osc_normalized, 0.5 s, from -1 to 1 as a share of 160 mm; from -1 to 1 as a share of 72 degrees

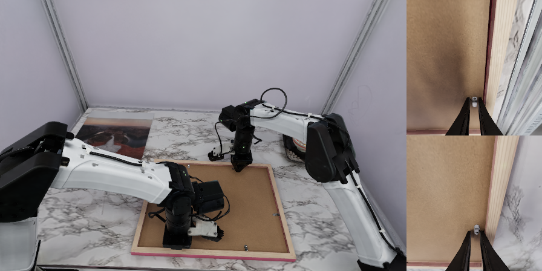R 381 -121 26, -1 -2 -100, 100 -1 -1, 16. L 109 66 26, 0 1 -100, -100 1 0, 15. Camera -167 24 640, 76 -2 -65, 1 -100 4

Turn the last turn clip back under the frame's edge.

[0.000, -0.006, -0.019, -0.001, 0.002, -0.032, 1.00, -0.006, 0.004, -0.005, 0.001, 0.003, 0.031, 1.00]
